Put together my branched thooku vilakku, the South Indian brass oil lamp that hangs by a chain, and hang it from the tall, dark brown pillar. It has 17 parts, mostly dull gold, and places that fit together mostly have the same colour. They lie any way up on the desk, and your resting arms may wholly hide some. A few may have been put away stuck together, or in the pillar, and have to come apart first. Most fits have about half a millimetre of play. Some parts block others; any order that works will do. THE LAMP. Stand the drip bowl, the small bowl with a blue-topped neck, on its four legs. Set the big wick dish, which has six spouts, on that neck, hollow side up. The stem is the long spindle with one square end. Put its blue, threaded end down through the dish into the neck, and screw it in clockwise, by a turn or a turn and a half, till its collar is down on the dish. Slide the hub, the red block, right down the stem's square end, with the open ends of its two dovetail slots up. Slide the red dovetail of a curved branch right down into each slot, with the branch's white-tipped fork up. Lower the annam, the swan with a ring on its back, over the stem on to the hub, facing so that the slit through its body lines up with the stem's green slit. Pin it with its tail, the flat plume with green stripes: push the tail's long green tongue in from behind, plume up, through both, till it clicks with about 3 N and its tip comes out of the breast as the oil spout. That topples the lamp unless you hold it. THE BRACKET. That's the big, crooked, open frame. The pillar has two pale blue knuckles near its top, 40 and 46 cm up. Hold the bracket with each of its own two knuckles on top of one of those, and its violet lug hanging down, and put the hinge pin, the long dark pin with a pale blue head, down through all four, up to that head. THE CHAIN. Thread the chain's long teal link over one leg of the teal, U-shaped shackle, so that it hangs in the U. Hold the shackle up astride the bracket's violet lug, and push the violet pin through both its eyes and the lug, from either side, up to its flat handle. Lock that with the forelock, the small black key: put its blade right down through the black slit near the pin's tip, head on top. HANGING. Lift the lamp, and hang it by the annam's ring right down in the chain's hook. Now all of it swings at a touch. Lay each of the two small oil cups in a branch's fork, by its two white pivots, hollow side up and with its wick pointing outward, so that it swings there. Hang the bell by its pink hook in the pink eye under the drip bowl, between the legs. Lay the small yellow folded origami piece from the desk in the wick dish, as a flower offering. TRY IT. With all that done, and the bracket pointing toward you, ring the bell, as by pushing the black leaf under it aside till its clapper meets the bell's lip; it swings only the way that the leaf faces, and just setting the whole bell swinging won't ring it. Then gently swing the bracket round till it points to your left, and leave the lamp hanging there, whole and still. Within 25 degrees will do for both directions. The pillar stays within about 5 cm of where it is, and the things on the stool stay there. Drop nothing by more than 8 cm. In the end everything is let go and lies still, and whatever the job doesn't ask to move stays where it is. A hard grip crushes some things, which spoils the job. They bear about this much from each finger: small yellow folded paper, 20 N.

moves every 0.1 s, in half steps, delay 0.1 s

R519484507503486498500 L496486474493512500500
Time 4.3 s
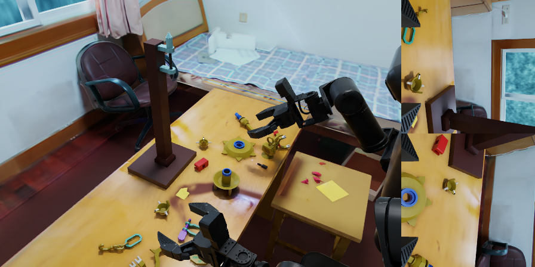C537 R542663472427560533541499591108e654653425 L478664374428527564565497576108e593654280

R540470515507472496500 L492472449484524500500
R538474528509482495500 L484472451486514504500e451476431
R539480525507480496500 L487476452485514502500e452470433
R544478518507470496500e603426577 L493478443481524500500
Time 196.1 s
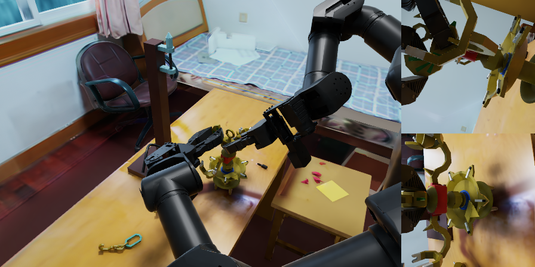C537 R520646425445570545437500423024e598562462 L513637433563501578426534559035e515622308

hold
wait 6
R498500501501500502514 L502502499500500500514
R498500501501500502512 L502502499500500500512
R500502500500498500509 L498502501500500500510
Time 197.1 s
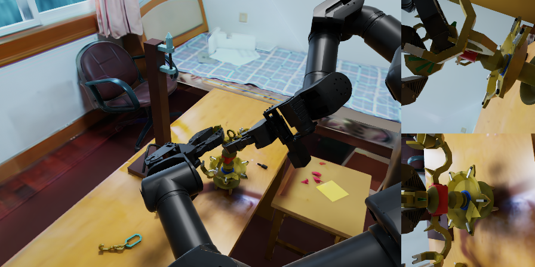C537 R520646426445570546436500423033e598562462 L514637433563500577427535559043e515622308

L496502500
L497502502
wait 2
R508488490 L488500488
R517478485 L479500478
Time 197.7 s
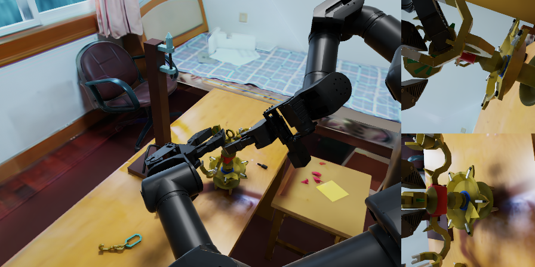C537 R521645425445570545437500423034e598561462 L512637431564500577427535560045e515622307

R517472482 L473500472
R517474485 L475498475
R513478487 L480496479
R510480489 L483496484
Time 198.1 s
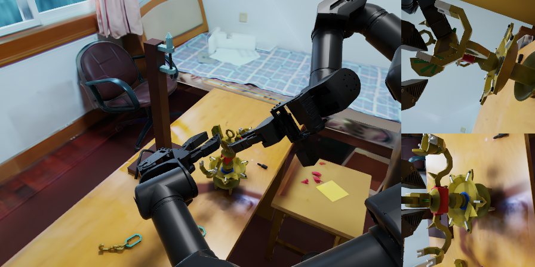C537 R524641422445570545437500422034e599559462 L509637427563501577427535559045e514621305

R506484491e498478489 L487496487
R507486493e497476488 L487498487
R507486493 L487498487
R507488493 L487498487
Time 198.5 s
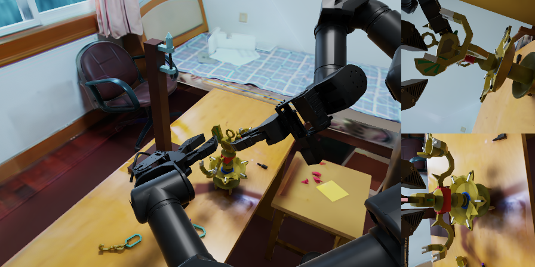C537 R526639421445570545437500423034e599556461 L507637424563501577427535559045e514620304

R507488493 L488498488
R503492493 L491498494
R501496497e496490493 L496498498
Re496490493 L497496499
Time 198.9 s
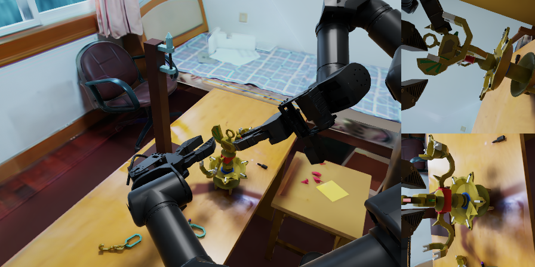C537 R527637420445570545437500423034e599555460 L506637423563501577427535559045e514620303

L497496499
hold
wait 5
R520492483508500514500 L483502480492488498500
R542482465518502526500 L468504459482474497500
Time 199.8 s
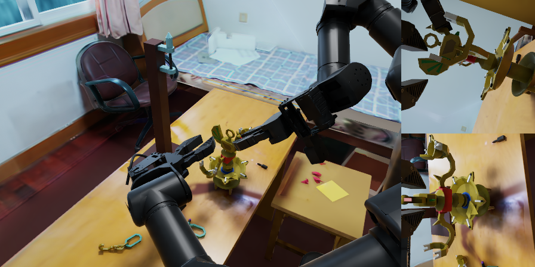C537 R529635418440563549435498424034e595553456 L502637421558503582424538552045e514619299

R540498469514498515500 L479502466487484498500
R525500492496502509500e481482465 L487502468487486498500
R520484506482512516500e498486489 L475506459481476495500
R513484513472512512500 L467510450478472499500
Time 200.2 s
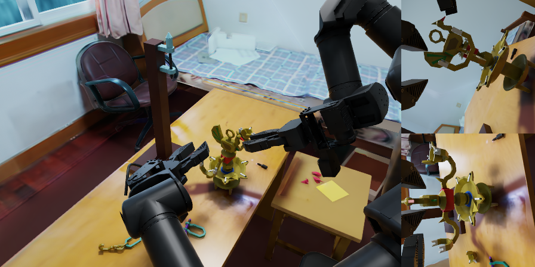C537 R534633415435559549434488426034e592552451 L497638414546512588418544537045e514616289

R505492523467512504500 L474516457478474502500
R501490528463516504500 L480526463477474505500
R498488524461516505500 L479532466479472508500
R500490526461514505505 L484538470478474511500
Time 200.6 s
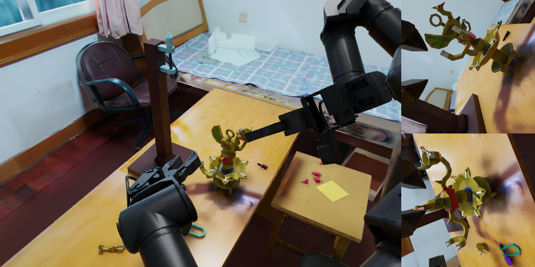C537 R534631420438568539428470438034e603557463 L490642406525528593411544511045e517612277

R500486526462514507505 L488544472478476511500
R500486526461516505506 L489546478480476513500
R498486524461516505500 L490552480478476514500
R498486527462516507500 L494552483479478515500
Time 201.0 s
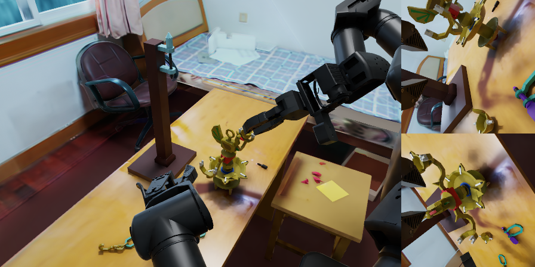C537 R534629425439575526424452456040e620568475 L485652400503544590407535486045e519610271

R498486527464514506500 L495554484479478515500
R496486528464514506500 L497558483479478515500
R495484531462516507500 L498558485479478515500
R496484533462516507505 L499558487479478515500
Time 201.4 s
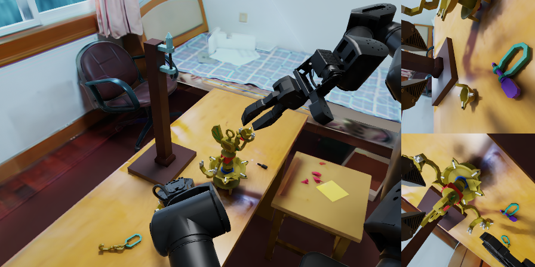C537 R534627430438578509422440481042e637577480 L480664396477557579409516462045e520612271

R496484533464516506505 L500558488481478514500
R496484535464516506505 L499558487481478514500
R496484535464516506500 L498560485479478515500
R497484537465516505500 L505536492488488507500
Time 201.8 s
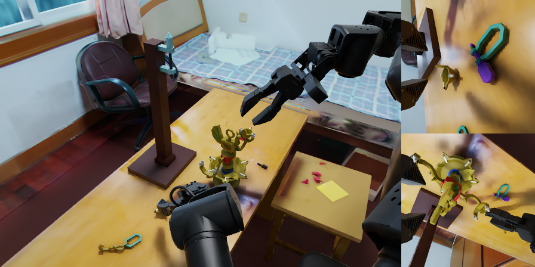C537 R533625434435576496424436503046e649581481 L477673393459563566416500447045e520616274

R498484534465516505500 L513516502
R496486535464516506500 L503504501
R496486535464516506500 L503502501
R497488537465518505505 L503502501
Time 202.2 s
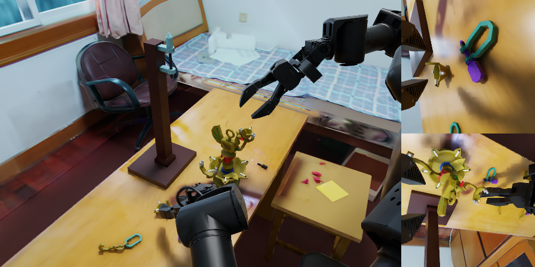C537 R533622439432571482427437528047e659581479 L478675393458564565416499446045e520618276

R499486536465516505506 L505502501
R499486536464514503506 L503502501
R498488539464516503500 L503502501
R497488537464516506500
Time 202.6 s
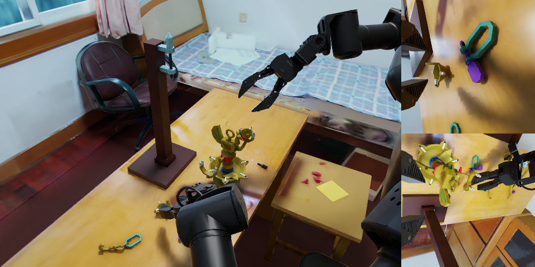C537 R532618445427561470434447553053e666581477 L478675393458564565416500446045e520618276

R499490536464516506500
R500494535464516503500
R499494533464516503500
R499494533467514504505
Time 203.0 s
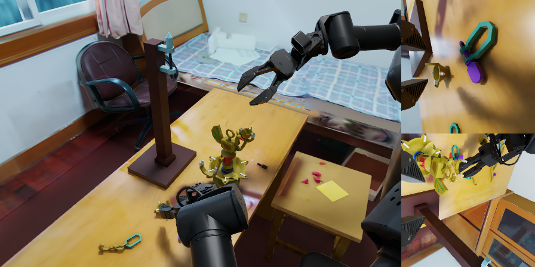C537 R531616450422551464441460570054e670581476 L478675393458564565416500446045e520618276

R502496529473512502505
R501498525479510501500
R500500516488506500500
R500500516488506500500
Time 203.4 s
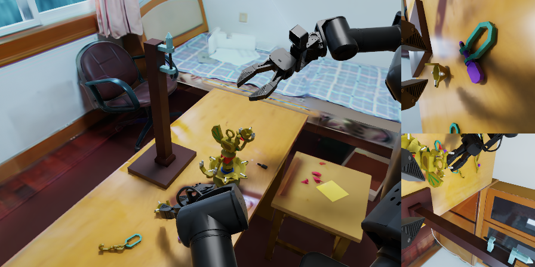C537 R531615454419544461446472580058e672582475 L478675393458564565416500446045e520618276

R500496516483508503500
R500496519482508502500
R502500518482508502500
R501498513489504502500
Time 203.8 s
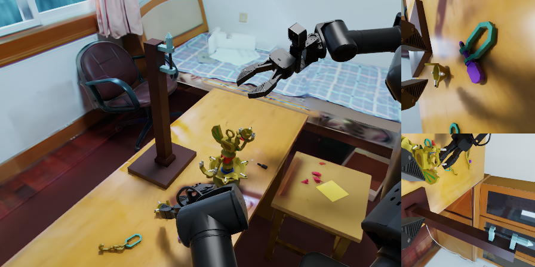C537 R531613456416537460450480584058e673582475 L478675393458564565416500446045e520618276

R504506510
R500502504
hold
R502502503
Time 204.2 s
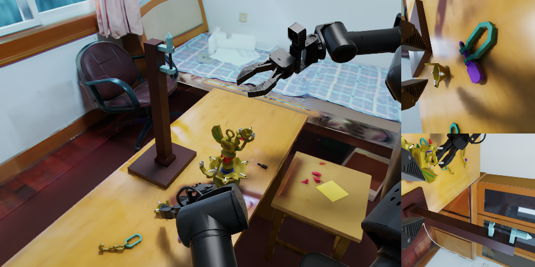C537 R531614457416537460451481585058e673582475 L478675393458564565416500446045e520618276

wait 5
L492514514498500501477
L486524527498500501477
L486518520500500500482
L483514515500500500491
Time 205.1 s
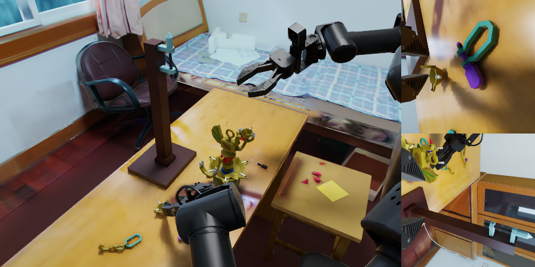C537 R531614457416537460451481585058e673582475 L478679397459565564416500446025e520621280

L482514516
L487512517
L488510512
L491506508
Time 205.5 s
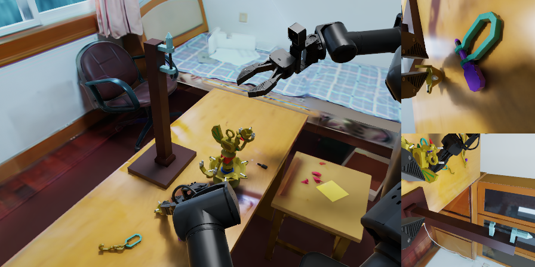C537 R531614457416537460451481585058e673582475 L475682400459565564416500446021e519622283

L490506506
L489504509
L490506511
L490506511
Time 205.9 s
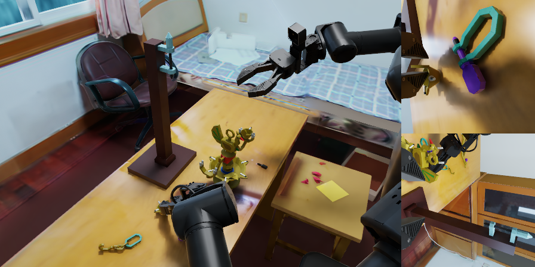C537 R531614457416537460451481585058e673582475 L474683401459565564416500446021e519623285

L491504505
L492498502499500503479
L494496501499500503479
L496496500500500500487
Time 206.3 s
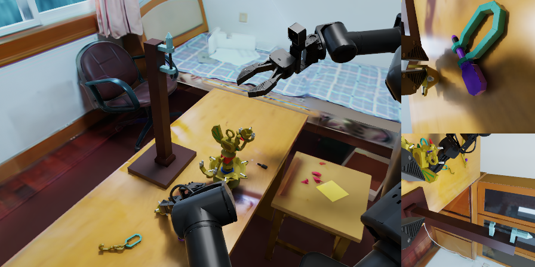C537 R531614457416537460451481585058e673582475 L474684402459564564415499447007e519624286

L496498498500500500494
L495498499500500500494
L497498499500500500494
hold
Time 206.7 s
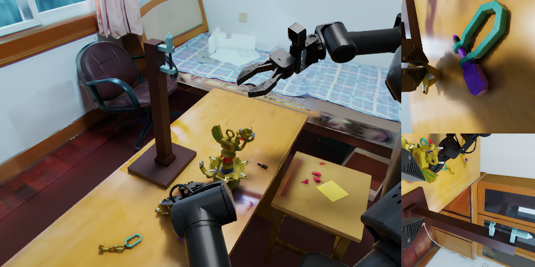C537 R531614457416537460451481585058e673582475 L474683402459565564415500447007e518622286

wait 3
L498464501
L500428500
L501402506502498503494
L511402507502496503494
L528402511501492502494
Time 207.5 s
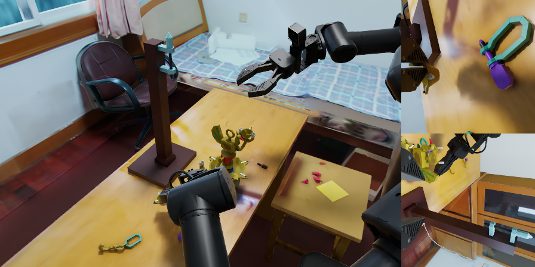C537 R531614457416537460451481585058e673582475 L475668402458565563417499445007e516619287

L536398513501490502494
L545398520502492503494
L544400515502490503494
L554406516501488502494
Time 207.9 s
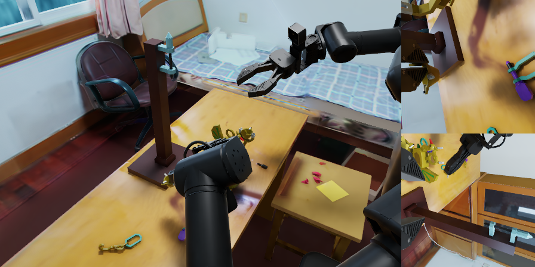C537 R531614457416537460451481585058e673582475 L483649403452565558422498438007e514617293

L558410518502484503494
L566440520502484503494e498510558
L568470519501486502494
L562486516501490497494
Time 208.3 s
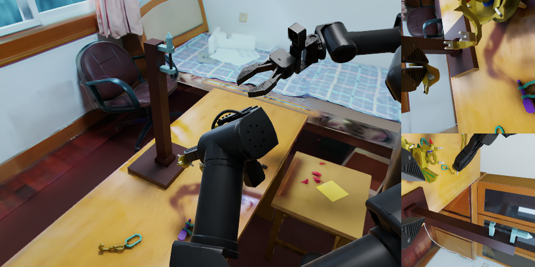C537 R531614457416537460451481585058e673582475 L496635406443564551432497427007e512617303

L544494511501494497494
L530508507500494500494
L525520506e495490503
L525526506499498498494e492484498
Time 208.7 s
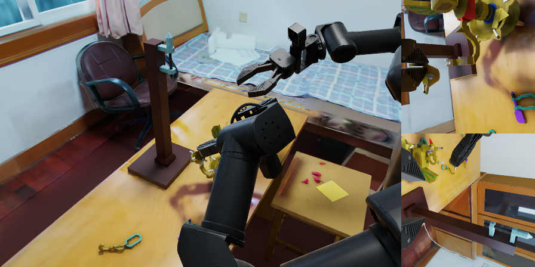C537 R531614457416537460451481585058e673582475 L502636408441564549434498425007e513619308

L515516502499496503494
L515514502
L516514504499498498494
L513514502e492486502
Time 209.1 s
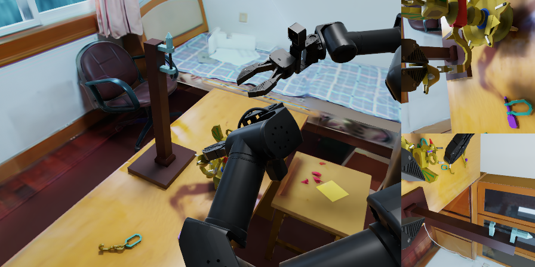C537 R531614457416537460451481585058e673582475 L504639408440564548436497423007e512618308

L514514503500498500494e491482501
L510510501
L508508502
L505504501
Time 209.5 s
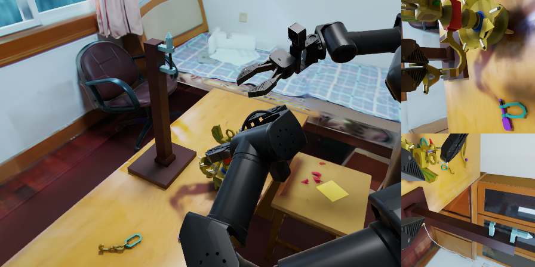C537 R531614457416537460451481585058e673582475 L505640408439564547437497422007e512617309

L503502501
L503502501
L503502501
L503502501
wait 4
L503506501498498501494
L504512500
L503512501
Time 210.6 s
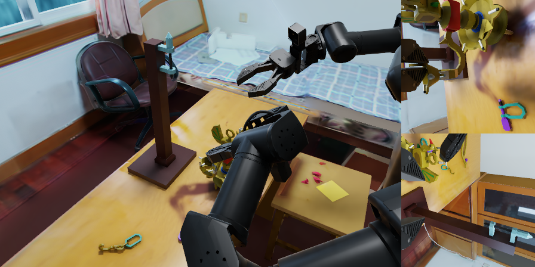C537 R531614457416537460451481585058e673582475 L506642409438564546438496422007e512617309

L499504498e492484498
Le492482498
hold
hold
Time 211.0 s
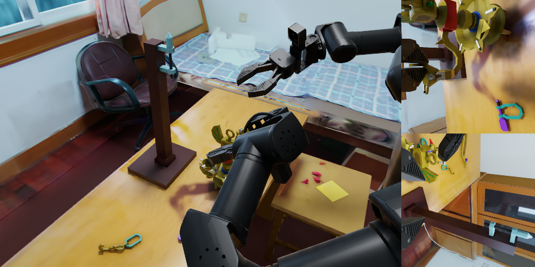C537 R531614457416537460451481585058e673582475 L506642408438564546438496422007e512616309

hold
L500502500498502501494
L498506501
L498508501
L497510499e492484495
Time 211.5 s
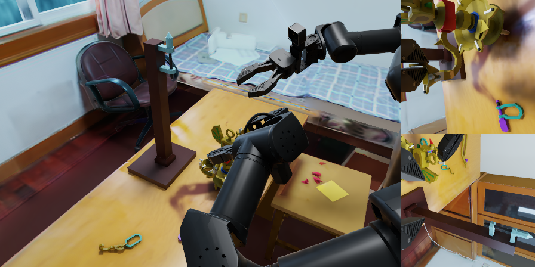C537 R531614457416537460451481585058e673582475 L506643409438564546437495422007e511615309

L499512498e491480494
L499508498
L500508500
L500510500
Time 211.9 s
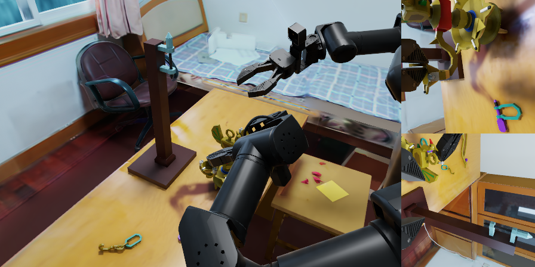C537 R531614457416537460451481585058e673582475 L506645409438564546437495422007e510613308

L499508498
L499506498e495490496
Le496488498
hold
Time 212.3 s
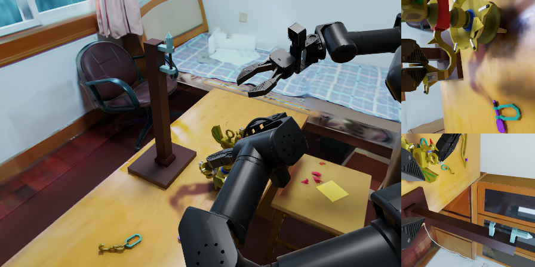C537 R531614457416537460451481585058e673582475 L506646409438564546437495422007e510613307

hold
hold
L500500500500500500514
L500500500500500500514
L500500500500500500512
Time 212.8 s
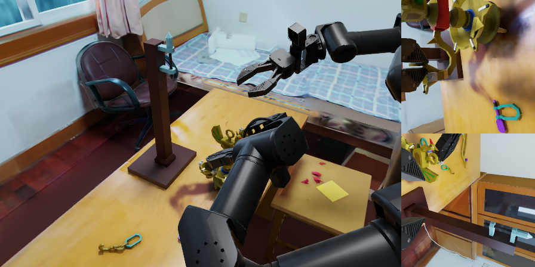C537 R531614457416537460451481585058e673582475 L506646409438564546437495422015e510613307

L500500500500500500505
hold
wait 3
L512488493
L523476484
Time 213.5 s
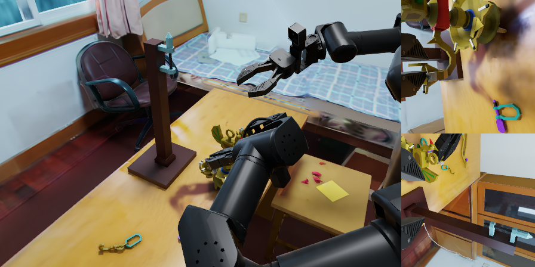C537 R531614457416537460451481585058e673582475 L507645408438564546437495422019e510612307

L535460474
L541452468
L527468483e490474499
L508486498e492476498
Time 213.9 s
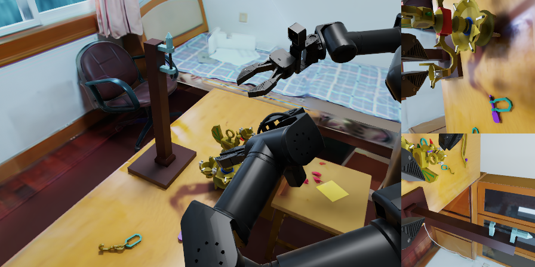C537 R531614457416537460451481585058e673582475 L514638403439564546437496422019e509610307

hold
hold
hold
hold
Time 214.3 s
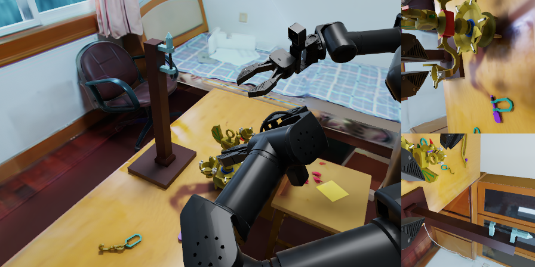C537 R531614457416537460451481585058e673582475 L514638403438564546437495422019e509608304

L477502486511492491511
L455502472521484480511
L442500463524480478519
L445500463524480478514
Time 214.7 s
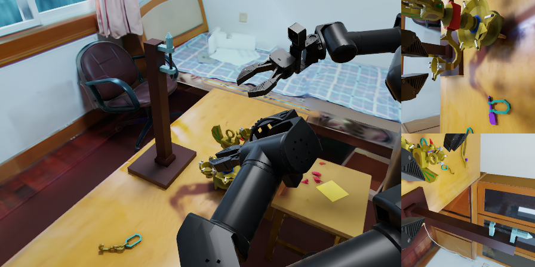C537 R531614457416537460451481585058e673582475 L505638398442565549446515417034e510607292

L447502462524480478519
L447502462524480478513e521480419
L447502462521480478519e524478424
L445500463522480479514
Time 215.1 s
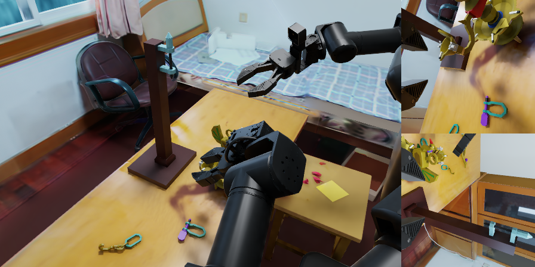C537 R531614457416537460451481585058e673582475 L495638391446565553462537415054e515604275

L444502462524478478509
L444506459524478478500
L448506457522480479500
L451510455521480478500
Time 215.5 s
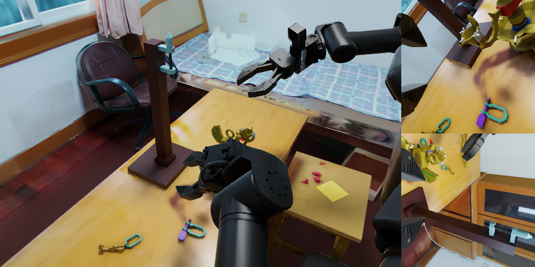C537 R531614457416537460451481585058e673582475 L485639383449564557482557420059e521599262

L453512454522478479500
L456514452522478479500
L464518449521480478500
L465520446522480479500
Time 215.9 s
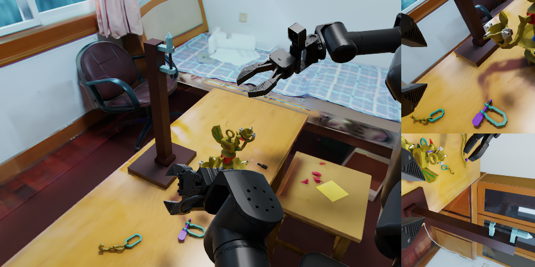C537 R531614457416537460451481585058e673582475 L477641374451562562504572431059e529590253

L468524444522480479500
L472530439521480478500
L474530438521480478500
L478532436521480478500
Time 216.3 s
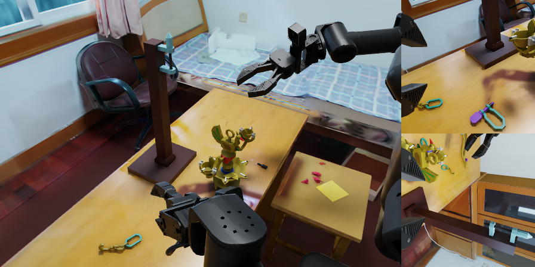C537 R531614457416537460451481585058e673582475 L472646363451558566525581447059e536582246

L480534437521480478500
L480536437521480478500
L479534438521480478500
L478534436521480478500
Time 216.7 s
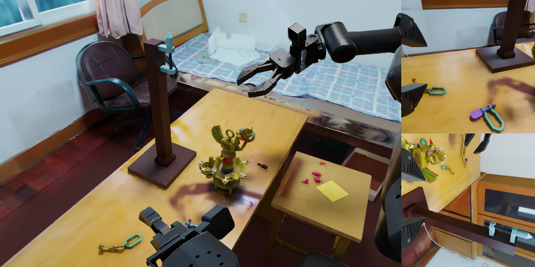C537 R531614457416537460451481585058e673582475 L468651353451554568543583464059e540577243

L478534436521482478500e508482498
L479536435521480478500e503486501
L479534435521480478500
L482536436521482478500
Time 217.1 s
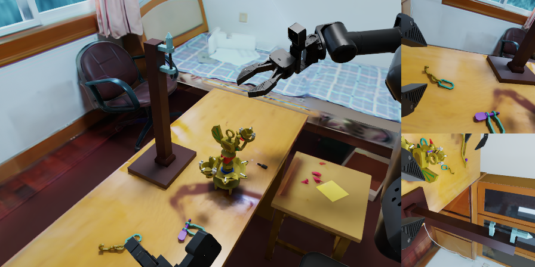C537 R531614457416537460451481585058e673582475 L465656341451550571560579486059e542575243

L478536434521480478500
L479536435521480478500
L480536437521480478500
L480536437523480477500
